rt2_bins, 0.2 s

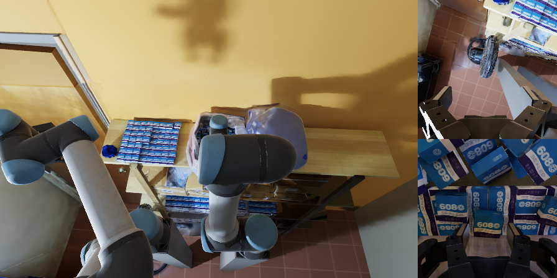R 351 -48 34, -22 0 -98, 0 -100 0, 48. L 163 498 355, 3 0 -100, 33 -95 0, 85. Camera -151 -36 1126, 51 3 -86, 5 -100 0

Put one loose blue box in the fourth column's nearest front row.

0 128 128 128 128 128 128 111 128 128 128 128 128 128 0
